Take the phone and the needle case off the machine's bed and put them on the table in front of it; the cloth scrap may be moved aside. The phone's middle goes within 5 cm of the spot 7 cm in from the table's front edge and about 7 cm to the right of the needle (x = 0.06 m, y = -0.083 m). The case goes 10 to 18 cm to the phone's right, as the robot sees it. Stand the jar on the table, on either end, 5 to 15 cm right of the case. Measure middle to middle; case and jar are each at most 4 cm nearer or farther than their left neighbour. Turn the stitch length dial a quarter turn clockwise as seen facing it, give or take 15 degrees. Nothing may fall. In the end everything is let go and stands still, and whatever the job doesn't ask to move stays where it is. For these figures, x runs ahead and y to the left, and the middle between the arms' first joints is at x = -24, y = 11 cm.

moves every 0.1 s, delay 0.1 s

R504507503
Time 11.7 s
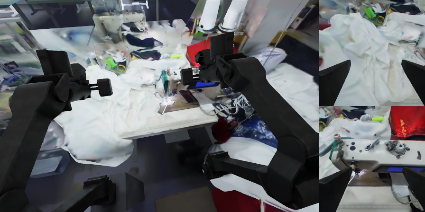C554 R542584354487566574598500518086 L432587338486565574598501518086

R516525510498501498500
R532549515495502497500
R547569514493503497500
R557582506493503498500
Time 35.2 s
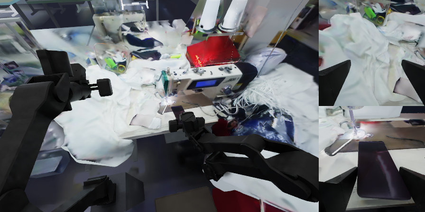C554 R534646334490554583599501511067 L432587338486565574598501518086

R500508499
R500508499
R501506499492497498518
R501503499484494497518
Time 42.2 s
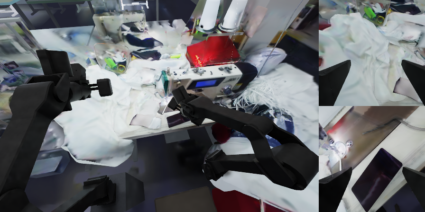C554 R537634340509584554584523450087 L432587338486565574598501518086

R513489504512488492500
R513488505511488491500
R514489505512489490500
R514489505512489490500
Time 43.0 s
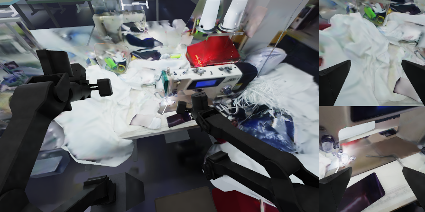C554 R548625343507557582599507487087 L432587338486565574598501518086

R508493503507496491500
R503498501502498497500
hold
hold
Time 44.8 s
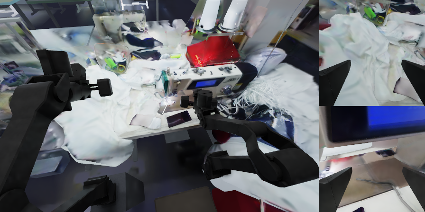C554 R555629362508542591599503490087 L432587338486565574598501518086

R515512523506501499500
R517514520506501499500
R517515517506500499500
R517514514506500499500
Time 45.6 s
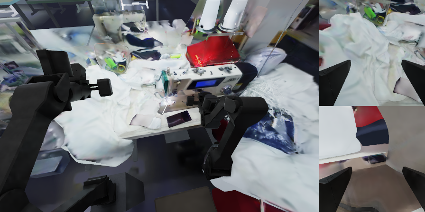C554 R567641373511527596599502488087 L432587338486565574598501518086

R509507502502500499500
R505504501
R501501501
hold
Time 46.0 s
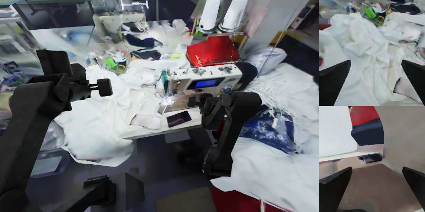C554 R570643374511526596599501488087 L432587338486565574598501518086

hold
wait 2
R503502505501504500460
R505504510502508500460
R505505513502507499460
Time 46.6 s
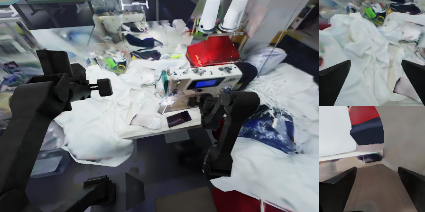C554 R570644375514525596599501485060 L432587338486565574598501518086

R503505514501504500460
R501505514502502500472
R499505514502501500485
R498504514502500500500
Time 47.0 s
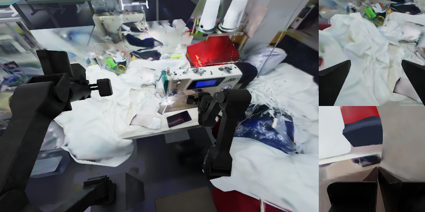C554 R571646381520522595598501479000 L432587338486565574598501518086

R499502513502500500500
R499502509
R499501508501503500500
R500501509502505499500
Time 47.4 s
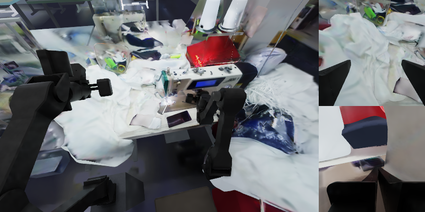C554 R570647385521520596598501478000 L432587338486565574598501518086

R500501509502505500500
R500501505
R499500505
R500501506
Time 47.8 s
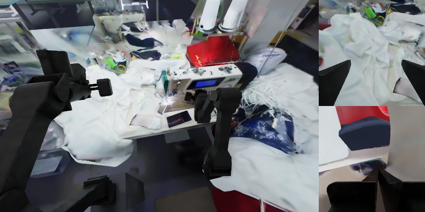C554 R570648388525519595597501474000 L432587338486565574598501518086

R500500507500501500500
R499500507
R499501505
R499501504
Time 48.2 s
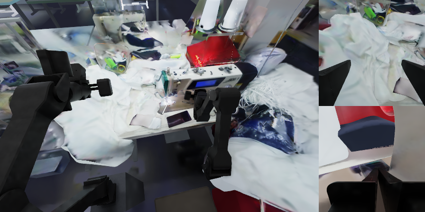C554 R570648390526519595596501473000 L432587338486565574598501518086

R500501504
R499500505499499500500
R500500505
R500500504500498500500
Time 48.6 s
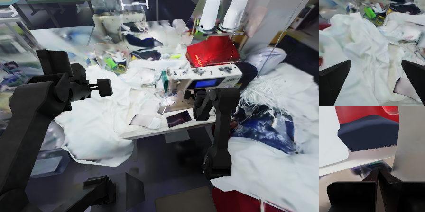C554 R570648392526520594596501474000 L432587338486565574598501518086

R499499505
R499500504
R500500503499499500500
R500501502
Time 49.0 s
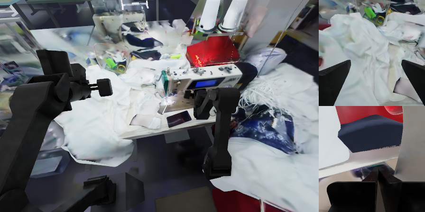C554 R570648393524520595597501475000 L432587338486565574598501518086

R499502502499501500500
R499504501499502500500
R500505500499503500500
R500504500
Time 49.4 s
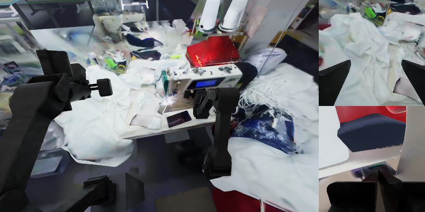C554 R570648394526520594596501474000 L432587338486565574598501518086

R500503500
R501503499
R500503499
R501503499
R501503499
hold
R496501497499496500500
R491501495498492500500
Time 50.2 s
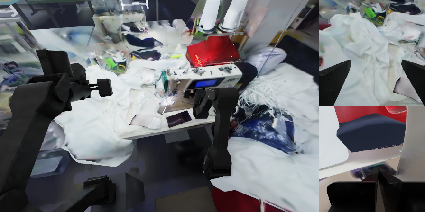C554 R570648394526520594596501473000 L432587338486565574598501518086

R492501492498492500500
R494501490498494500500
R498501489499497500500
R500501488
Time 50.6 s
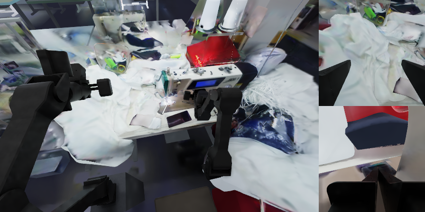C554 R567648391517522596598501482000 L432587338486565574598501518086

R501501489
R502502489
R502502488498500500500
R502502488497499500500
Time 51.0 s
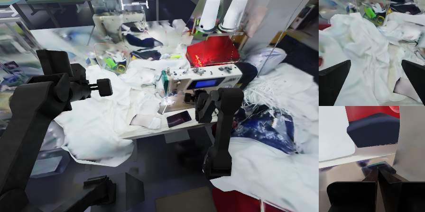C554 R568648386517522596598501482000 L432587338486565574598501518086

R501502492
R501501496
R502501493495498501500
R504502488491497501500
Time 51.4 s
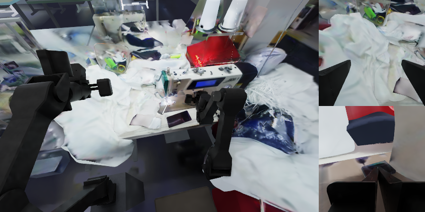C554 R569648384516525596599501483000 L432587338486565574598501518086

R505501486490499502500
R506502485490503501500
R505502485490504501500
R505502486490503502500
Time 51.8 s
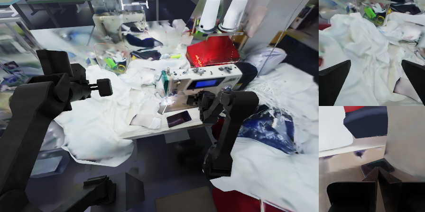C554 R571648378516539591598500483000 L432587338486565574598501518086

R504501491493502502500
R503502491494502501500
R502502489493502501500
R502502489493502501500
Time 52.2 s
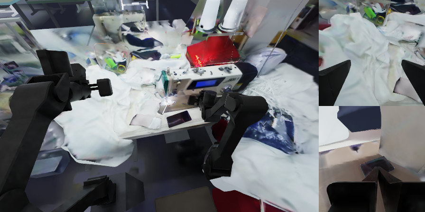C554 R572648375517548586598501480000 L432587338486565574598501518086

R502502491495502501500
R501502491496501501500
R501502490496501501500
R501501492497501501500
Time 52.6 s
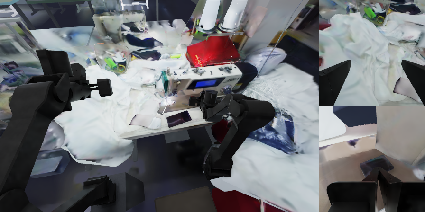C554 R573648371519553583597501478000 L432587338486565574598501518086

R500502493497501500500
R501502493497501500500
R501501494
R499501495498501501500
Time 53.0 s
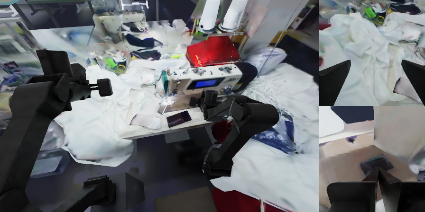C554 R573648369519556581597500476000 L432587338486565574598501518086

R500498496500501500500
R500495497502500499500
R502493501507495498540
R504489506511490498540
